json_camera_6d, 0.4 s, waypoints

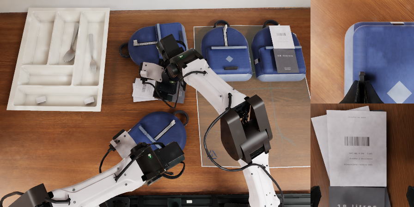R 15 -68 919, -34 21 92, 16 -95 27, 91. L -70 165 799, -28 0 96, 73 -65 21, 6. Camera 896, -2 -32 -95
{"right": {"position": [0.015, -0.068, 0.919], "rotation": [-0.929, -0.237, -0.285, 0.158, -0.949, 0.273], "gripper": 0.091}, "left": {"position": [-0.070, 0.165, 0.799], "rotation": [-0.622, -0.762, -0.178, 0.732, -0.647, 0.211], "gripper": 0.006}}

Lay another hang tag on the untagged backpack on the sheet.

{"right": {"position": [0.018, -0.053, 0.944], "rotation": [-0.937, -0.243, -0.252, 0.158, -0.936, 0.315], "gripper": 0.092}, "left": {"position": [-0.072, 0.166, 0.798], "rotation": [-0.629, -0.758, -0.170, 0.728, -0.652, 0.214], "gripper": 0.000}}
